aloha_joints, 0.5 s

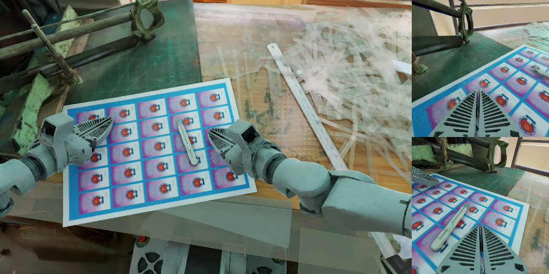R joints 5 -54 -121 -110 74 0 -14, 537 5 21, 52 61 -60, 76 -66 -1, 3. L joints 93 49 -5 -114 -42 33 -9, 543 291 21, 74 -30 -59, -38 -92 -1, 3. Camera 206 -48 802, 38 8 -92, 12 -99 -4
[1.615, 0.862, -0.092, -1.988, -0.726, 0.579, -0.158, 0.03, 0.092, -0.951, -2.110, -1.922, 1.287, 0.005, -0.248, 0.03]

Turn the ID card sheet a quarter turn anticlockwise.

[1.609, 0.862, -0.088, -1.985, -0.726, 0.581, -0.158, 0.03, 0.068, -0.921, -2.055, -1.856, 1.307, -0.022, -0.225, 0.03]
